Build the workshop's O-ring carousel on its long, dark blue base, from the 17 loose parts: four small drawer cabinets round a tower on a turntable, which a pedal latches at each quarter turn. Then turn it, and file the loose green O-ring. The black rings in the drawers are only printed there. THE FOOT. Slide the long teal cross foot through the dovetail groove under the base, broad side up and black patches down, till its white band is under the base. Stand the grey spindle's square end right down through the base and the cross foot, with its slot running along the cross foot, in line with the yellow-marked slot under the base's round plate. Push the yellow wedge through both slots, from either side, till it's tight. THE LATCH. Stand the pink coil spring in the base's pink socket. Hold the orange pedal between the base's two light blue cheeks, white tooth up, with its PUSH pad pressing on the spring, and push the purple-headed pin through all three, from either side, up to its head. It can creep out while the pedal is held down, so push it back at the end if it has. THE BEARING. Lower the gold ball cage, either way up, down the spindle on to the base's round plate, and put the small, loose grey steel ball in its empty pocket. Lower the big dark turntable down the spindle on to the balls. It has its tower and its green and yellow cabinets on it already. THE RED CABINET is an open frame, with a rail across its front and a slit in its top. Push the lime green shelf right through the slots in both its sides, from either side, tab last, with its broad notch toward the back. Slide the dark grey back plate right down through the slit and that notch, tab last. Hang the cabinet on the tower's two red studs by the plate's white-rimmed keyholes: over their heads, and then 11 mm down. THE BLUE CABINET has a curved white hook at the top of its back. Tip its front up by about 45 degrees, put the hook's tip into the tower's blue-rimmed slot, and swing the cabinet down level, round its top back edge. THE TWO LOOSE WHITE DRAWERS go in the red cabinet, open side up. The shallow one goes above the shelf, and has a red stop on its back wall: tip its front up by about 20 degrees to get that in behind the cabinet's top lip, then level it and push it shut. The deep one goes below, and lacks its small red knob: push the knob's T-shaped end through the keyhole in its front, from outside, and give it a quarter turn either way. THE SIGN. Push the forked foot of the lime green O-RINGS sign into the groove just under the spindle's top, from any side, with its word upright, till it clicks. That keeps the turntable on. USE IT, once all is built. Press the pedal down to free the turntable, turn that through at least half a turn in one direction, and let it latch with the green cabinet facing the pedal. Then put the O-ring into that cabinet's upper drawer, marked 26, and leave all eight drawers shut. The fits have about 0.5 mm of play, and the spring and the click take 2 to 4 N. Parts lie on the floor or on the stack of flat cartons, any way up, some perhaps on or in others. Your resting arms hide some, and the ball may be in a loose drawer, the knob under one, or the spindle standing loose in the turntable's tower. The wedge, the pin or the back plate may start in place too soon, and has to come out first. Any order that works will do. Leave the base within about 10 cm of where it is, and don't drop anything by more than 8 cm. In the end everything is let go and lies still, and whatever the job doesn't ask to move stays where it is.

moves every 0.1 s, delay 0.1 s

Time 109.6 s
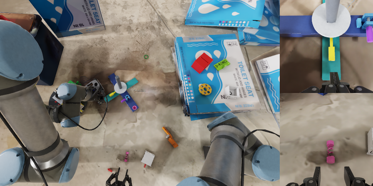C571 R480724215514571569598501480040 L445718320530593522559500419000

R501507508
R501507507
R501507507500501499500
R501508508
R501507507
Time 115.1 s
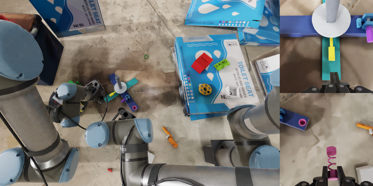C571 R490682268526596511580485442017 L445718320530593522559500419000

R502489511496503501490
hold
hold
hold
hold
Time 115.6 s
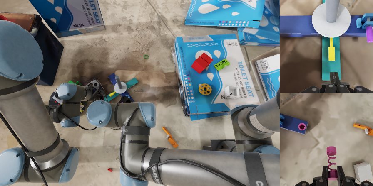C571 R491678273525597504578482440017 L445718320530593522559500419000

R499502501
R497508503498502502490
R495516505495504503490
R493526508492506505490
R491532511490507507490
R490537515489508510490
R490539518487509512490
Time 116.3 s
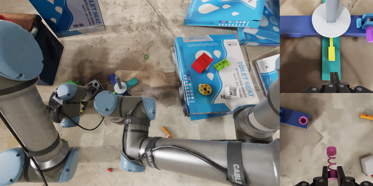C571 R487687276517598493574482436017 L445718320530593522559500419000

R491541521487510513490
R493540524486510514490
R496538526487510516490
R499534528487509518490
R503530528488509518490
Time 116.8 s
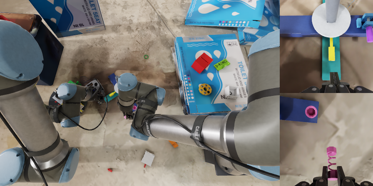C571 R483705287488594469567485427017 L445718320530593522559500419000

R507525528489508518490
R511520526491507518490
R514515525492506518490
R517511522494506517490
R518508519495505516490
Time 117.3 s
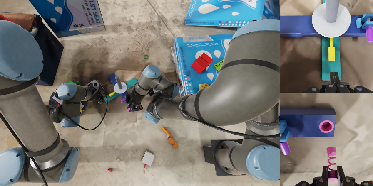C571 R487713298461583460563492422017 L445718320530593522559500419000

R518505515496504514490
R516504512497503511490
R513502508498502508490
R508502504499501505490
R504501502
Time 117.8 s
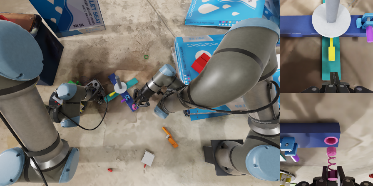C571 R493715304444572459559500419017 L445718320530593522559500419000

R502501501
R501501500
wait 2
R500502500
R500504500
R500504500
R500503500
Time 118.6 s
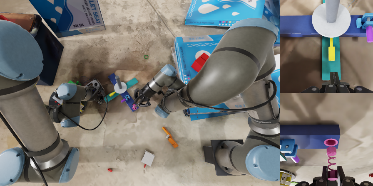C571 R494716304443571458559500419017 L445718320530593522559500419000

R500503500
R500503500
R500502500
R500502500500500499490
R499502500
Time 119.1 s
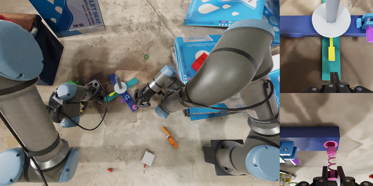C571 R494717304443571458559500419017 L445718320530593522559500419000

R500503501
R499503500
R500504500
R500503500
R500503500
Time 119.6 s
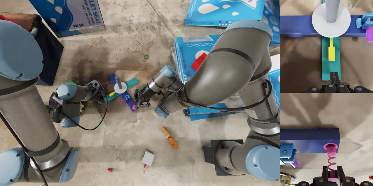C571 R494718304444571458559499419017 L445718320530593522559500419000

R500502500
R500501501
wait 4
R499499500
R499499500501501499490
hold
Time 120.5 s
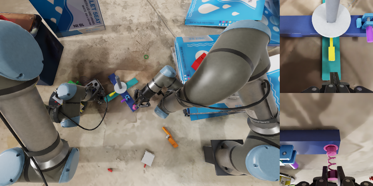C571 R494719305444572459559499419017 L445718320530593522559500419000

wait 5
R500501500
R500501500
R500503500
R500504500
R500505500
R500504500
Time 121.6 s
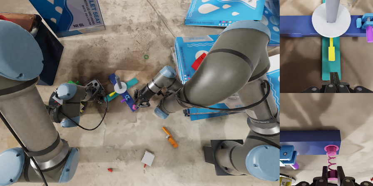C571 R494719305444572459558500419017 L445718320530593522559500419000

R500504500
R500504500
R500504500
R500504500
R500504500
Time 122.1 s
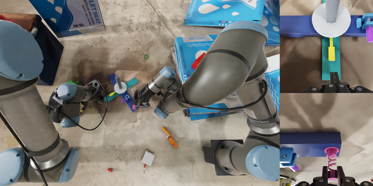C571 R494720305444572459558500419017 L445718320530593522559500419000

R500504500
R500504500
R500504500
R500504500
R500504500
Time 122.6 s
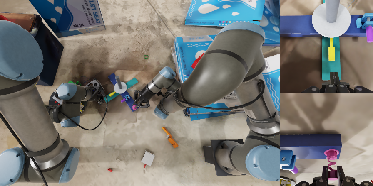C571 R494721305444572459558500419017 L445718320530593522559500419000

R500503500
R500502500
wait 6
R501500499
hold
R501500500
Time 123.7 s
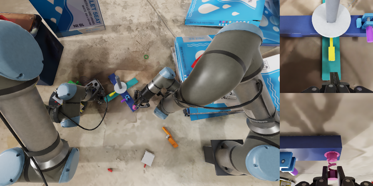C571 R494722304444572459558500419017 L445718320530593522559500419000

hold
R500500501
hold
R499500501
hold
R499500500
hold
R500500499
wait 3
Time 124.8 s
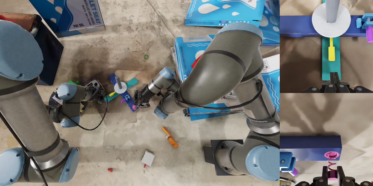C571 R494722305444572459558500419017 L445718320530593522559500419000

R500500500
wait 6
R500500500500500501516
R500499500500500501516
R500499500500500500516
R501499501500500500509
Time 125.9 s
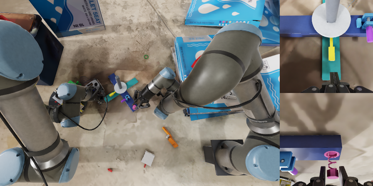C571 R494722304444572459558500419033 L445718320530593522559500419000

R512483510
R524467518
R526451519503500496500
R519446514507501492500
R508441507511502488500
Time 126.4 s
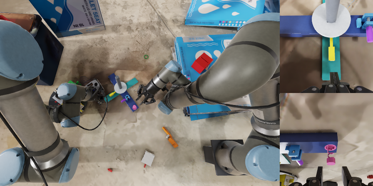C571 R501710310446574461558500419033 L445718320530593522559500419000

R503440503513502487500
R500440500514502486500
R501440501514502486500
R500462500508502491500
R499483500503501496500
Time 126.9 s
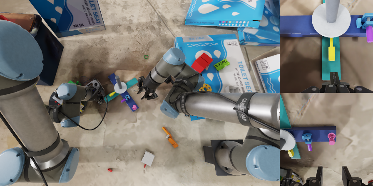C571 R503684311463590479556504417033 L445718320530593522559500419000

hold
hold
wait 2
R502497502
R511489508502500499500
R525478515503500498500
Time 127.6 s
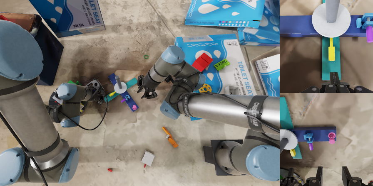C571 R503682311464591480556504417033 L445718320530593522559500419000

R540466521505501496500
R554458523505501495500
R567451522506500493500
R578447519506500492500
R587445512506500492500
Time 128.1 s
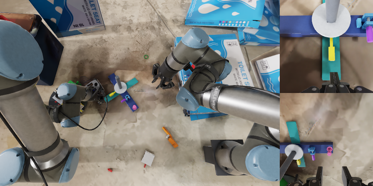C571 R525664320472595487556506417033 L445718320530593522559500419000

R592446504505500492500
R595450494504499491500
R594455486503499490500
R588460480503499491500
R578467476502499493500
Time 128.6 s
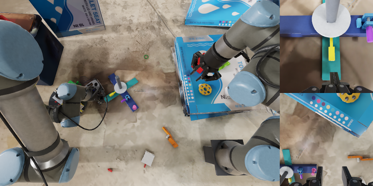C571 R567641320486599494557503418033 L445718320530593522559500419000

R565474475502499494500
R550482479501499495500
R531490486500499497500
R514497494
R503499498
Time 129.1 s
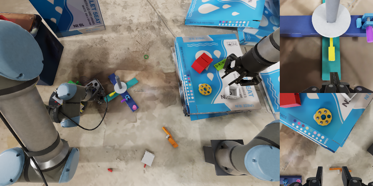C571 R592632311494600495559500419033 L445718320530593522559500419000

hold
hold
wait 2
L516488492498506500522
L531476484495513499522
L543467478494519499520
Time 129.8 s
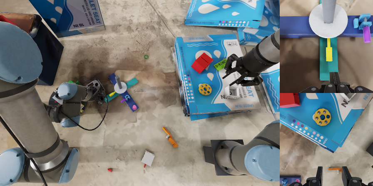C571 R592632311494600495559500419033 L448716318531593519556498417008

L542467478494519499508
L543468477494518499500
L543467478494518499500
L527479486496512499500
L511491495499505499500
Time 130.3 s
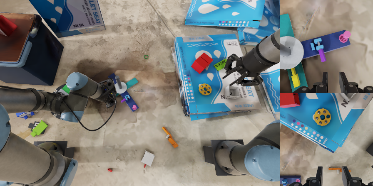C571 R592632311494600495559500419033 L467701308536593500530488405022

hold
hold
hold
hold
L503500500499501500500
L512502501498505500500
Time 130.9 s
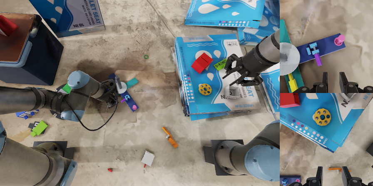C571 R592632311494600495559500419033 L469700307536593499528488405022

L526505503496510500500
L540508503495515499500
L552511500493519499500
L563513495492523499500
L572515488490526499500
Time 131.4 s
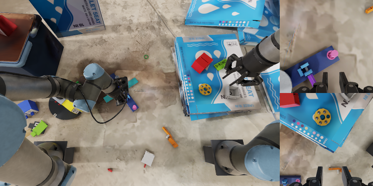C571 R592632311494600495559500419033 L487704308535592481504479402022

L579516480490528499500
L582517470489528499500
L583517461489528499500
L581517452488528499500
L576517444488527499500
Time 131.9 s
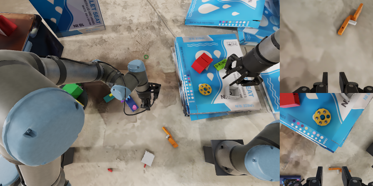C571 R592632311494600495559500419033 L521711297523586455466464413022

L568517439489525500500
L559516438490523500500
L549513442491520500500
L538511448493516500500
L527508459495512501500
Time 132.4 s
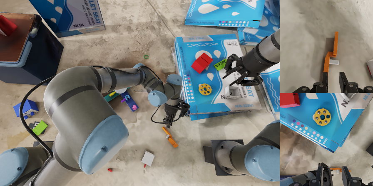C571 R592632311494600495559500419033 L551718268502576436437451440022

L516506474497508500500
L507502489498503500500
L501501496
hold
hold
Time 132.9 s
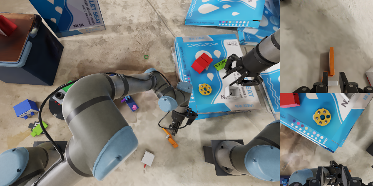C571 R592632311494600495559500419033 L555719262498575433434449445022

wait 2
L500504496
L500507493
L500510490
L500511490
L499511490
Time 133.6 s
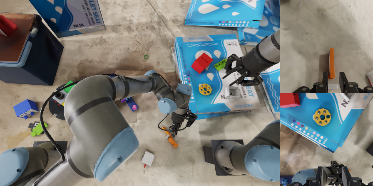C571 R592632311494600495559500419033 L555721259498575433433449445022

L499511491
L499507494
L500507494
L500507494
L500508493
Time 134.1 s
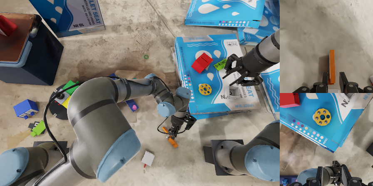C571 R592632311494600495559500419033 L555725256498575433433449445022

L499507494
L499506494
L499506495
L500505495
L500505496
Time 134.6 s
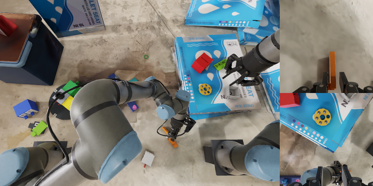C571 R592632311494600495559500419033 L555728254498575433433449445022

L500505496
L499505496
L499504496
L500504497
L500504497
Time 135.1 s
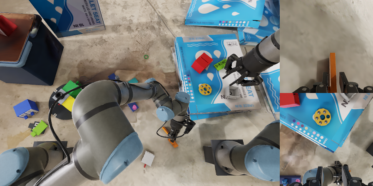C571 R592632311494600495559500419033 L555730252498575433433449445022

L500503498
L500502498
L500502498
L500503498
L499503498
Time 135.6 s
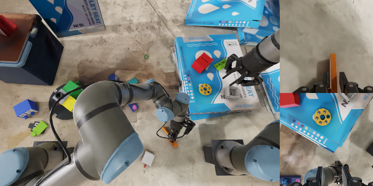C571 R592632311494600495559500419033 L555731251498575433433449445022

L499503498
L499503497
L500503497
L500503497
L500503498
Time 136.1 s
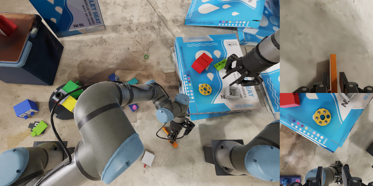C571 R592632311494600495559500419033 L554732250498575433433449445022

L500502498
L500502499
hold
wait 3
L500500500500501500478
L500499500500501500478
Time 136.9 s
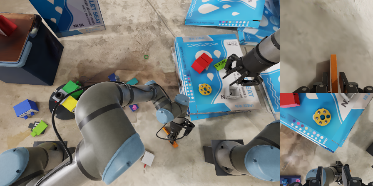C571 R592632311494600495559500419033 L555732250498575433433449445020

L499500500500501500480
L500500500500500500490
L500500500500500500490
L500500500500500500490
L500480500
L500460500
L500464500
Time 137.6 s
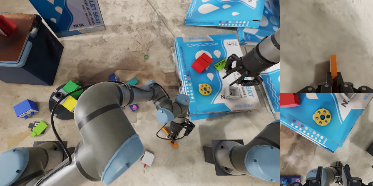C571 R592632311494600495559500419033 L554729250497574433433449446010

L500484500
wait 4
L496496506499498501490
L482488522497491504490
L462477543495482508490
L442467559492473512490
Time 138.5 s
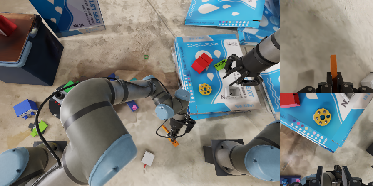C571 R592632311494600495559500419033 L550720254499573432438446443010

L426460564489467514490
L414455562486463515490
L407453553484461515490
L408454540482460514490
L414457526482461513490
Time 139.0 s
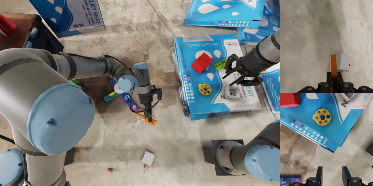C571 R592632311494600495559500419033 L509699282528559424494422438010

L426462514483464511490
L441468505484469509490
L458477500487476506490
L475486499492485503490
L489494500497494501490
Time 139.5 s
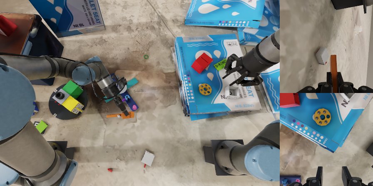C571 R592632311494600495559500419033 L484686284555547431528412462010

L497498501
hold
hold
hold
R498500501501501500500
R491501505503501501500
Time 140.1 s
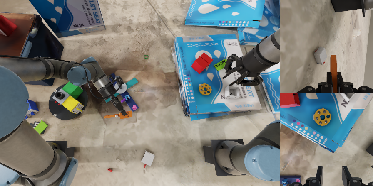C571 R592632311494600495559500419033 L483685284555547431528412463010

R480501510505502503500
R468501513507502505500
R457501515508503507500
R448500515510504510500
R439497513510505512500
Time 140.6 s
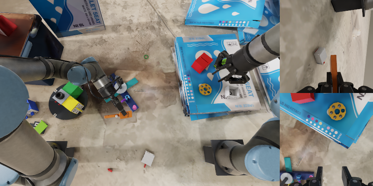C571 R576632316484598507555515418033 L483685284555547431528411463010

R432494508510505515500
R427491503509505517500
R425488496507505520500
R423483488505505522500
R425480480503504523500
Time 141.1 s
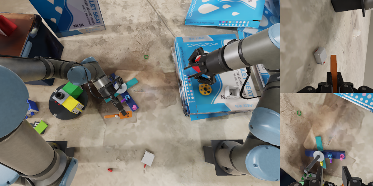C571 R546627317461590521542538417033 L483685284555547431528411463010

R428478472501503524500
R435476466498502525500
R441474461495501525500
R450474459494500523500
R458475458493499521500
